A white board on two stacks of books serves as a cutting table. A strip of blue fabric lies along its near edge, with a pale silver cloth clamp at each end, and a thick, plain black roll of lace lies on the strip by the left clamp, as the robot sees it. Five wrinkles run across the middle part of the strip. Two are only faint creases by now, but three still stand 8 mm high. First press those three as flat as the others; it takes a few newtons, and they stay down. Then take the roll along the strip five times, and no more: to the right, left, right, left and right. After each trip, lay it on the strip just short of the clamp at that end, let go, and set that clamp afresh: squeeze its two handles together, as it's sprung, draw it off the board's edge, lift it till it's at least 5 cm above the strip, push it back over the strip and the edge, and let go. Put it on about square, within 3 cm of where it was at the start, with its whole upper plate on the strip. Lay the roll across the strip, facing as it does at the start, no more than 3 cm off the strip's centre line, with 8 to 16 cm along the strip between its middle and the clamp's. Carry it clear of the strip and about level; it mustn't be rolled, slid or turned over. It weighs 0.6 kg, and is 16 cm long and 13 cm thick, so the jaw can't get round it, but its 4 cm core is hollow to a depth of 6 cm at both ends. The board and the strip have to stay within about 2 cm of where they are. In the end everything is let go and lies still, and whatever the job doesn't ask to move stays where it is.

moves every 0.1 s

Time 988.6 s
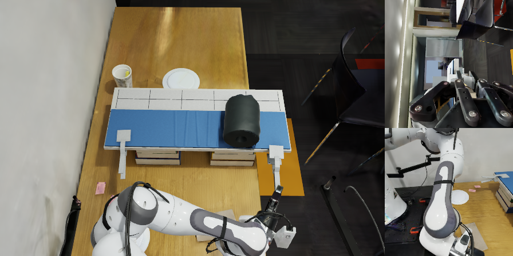C556 R575803390548505587501600493021e452723329

R511510547503502501490
R512511545504502500490
R512511537504502500490
R511512531504502500490e524504511
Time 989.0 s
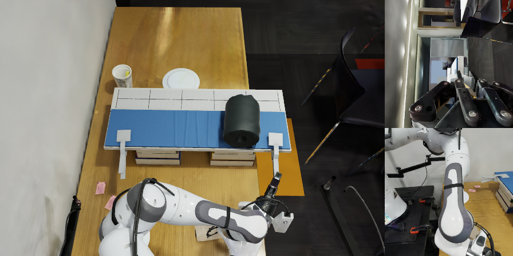C556 R576804403549501587501600499021e457723331

R509512519502501501540e519503508
R507511510500501501540
R505508503499501501540
R503507500499501501540
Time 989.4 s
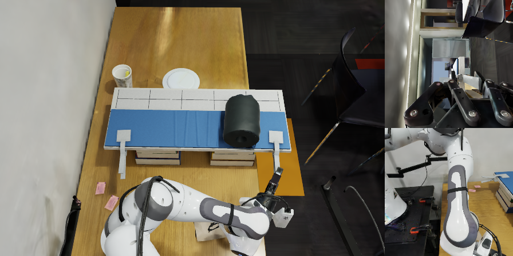C556 R577804407549499587501600501045e460723333

R501506498499501501538
R501506497499501501529
R499505491497501502520
R496504486495501503511
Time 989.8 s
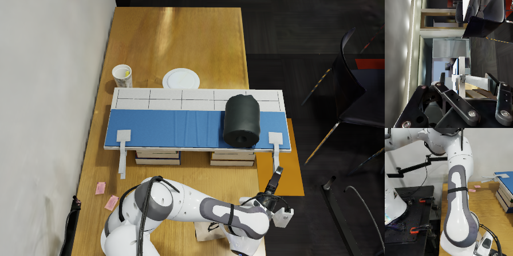C556 R578804407549499587501600501077e460722333

R490503477493501504500
R484503470491500505500
R478500464491500505500
R475496460492500506500
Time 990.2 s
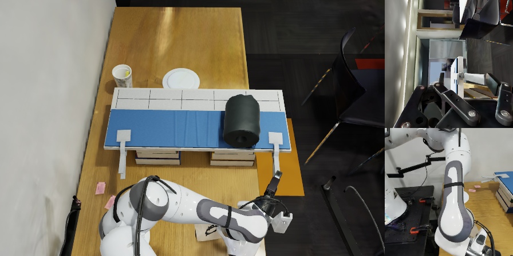C556 R575803400550503587500600497078e456718331

R473486464494500505510
R472477470496499505510e463475476
R470464477497499505508e461468471
R469455482497499505500
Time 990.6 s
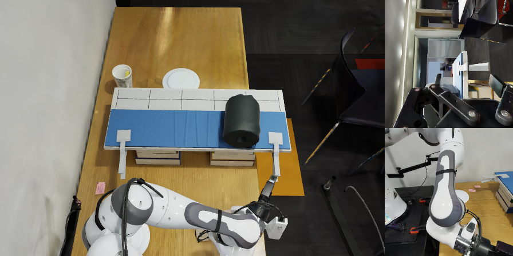C556 R568795394549505587500600495088e448712326

R474459486497500504500
R479467488497501505500
R487482490497501505500
R494493492497501504500e492488489
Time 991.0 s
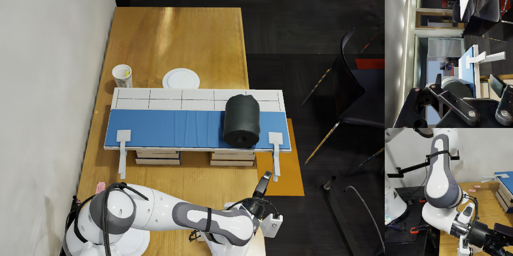C556 R561785392550506587499600494088e441703319

R498499494498500503500e495496494
R500501496498500503500
R499502498498500503500
R499502498498499503500
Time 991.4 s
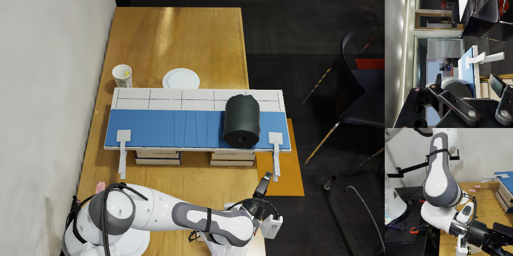C556 R562785391550507586498600494088e441702318

R498501499498499502500
hold
hold
hold
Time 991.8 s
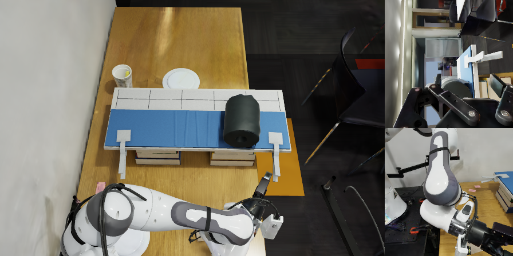C556 R561785390549509587496600492088e440702318

hold
hold
hold
hold
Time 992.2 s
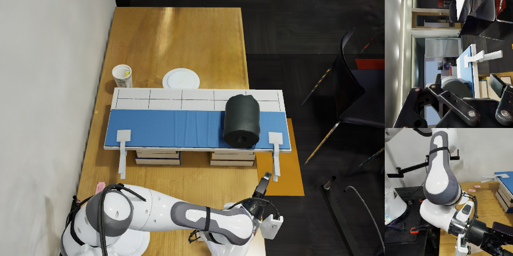C556 R561785390549509587496600492088e440702317

hold
hold
hold
hold
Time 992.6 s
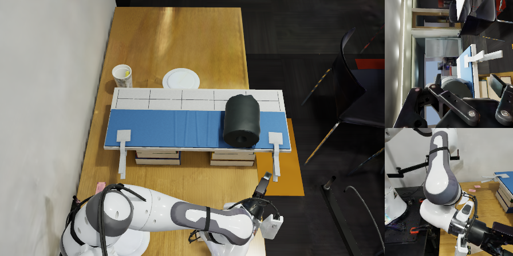C556 R561785390549509587496600492088e440702317

hold
hold
hold
hold
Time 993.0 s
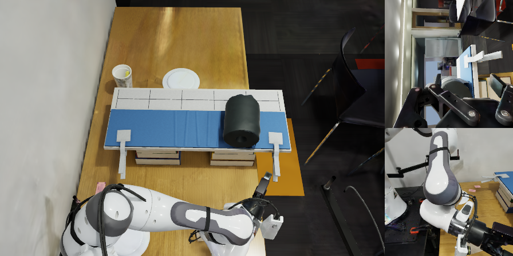C556 R561785390549509587496600492088e440702317

done
